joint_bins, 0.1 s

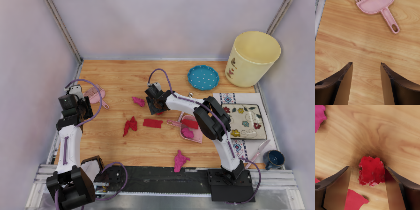R joints 47 125 91 -27 13 23, 355 37 24, 47 18 -86, 35 -94 0, 55. L joints 20 55 39 -24 4 3, 272 390 149, 73 19 -65, 26 -97 0, 43. Camera -166 12 966, 51 3 -86, 2 -100 -2

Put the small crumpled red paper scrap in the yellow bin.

128 128 128 128 128 128 117 128 128 128 127 129 128 120
